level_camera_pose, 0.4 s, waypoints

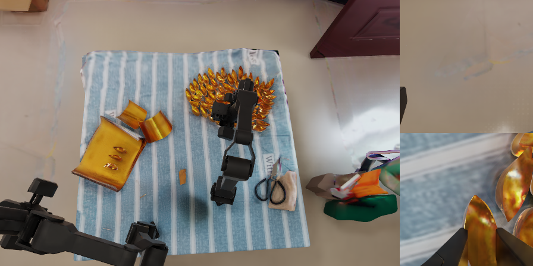R 91 983 328, -35 94 3, 19 4 98, 15. L -516 761 -10, -72 64 26, 34 1 94, 86. Camera 1062, 0 96 27, 100 0 0
R523746332465594503519504598015 L371690248428564526534501594086

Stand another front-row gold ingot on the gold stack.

R519740329465594503519504598016
